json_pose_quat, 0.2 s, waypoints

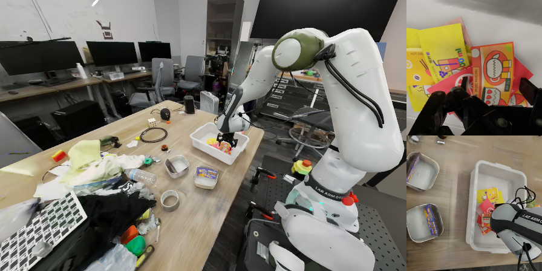R 474 -223 18, 6 1 -100, -100 -6 -6, 75. Camera 276 507 657, 37 -72 -59, -87 -48 3
{"arm": {"position": [0.474, -0.223, 0.018], "rotation": [0.022, -0.729, 0.684, -0.019], "gripper": 0.075}}

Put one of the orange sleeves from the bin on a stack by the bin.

{"arm": {"position": [0.474, -0.222, 0.018], "rotation": [0.020, -0.729, 0.684, -0.017], "gripper": 0.057}}
